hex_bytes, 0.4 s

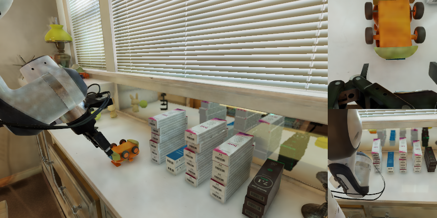R -215 316 574, 33 90 30, 70 -1 -72, 87. Camera 388, -1 28 96, 100 2 0

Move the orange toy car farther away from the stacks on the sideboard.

7FE80090B8137FD7F700B
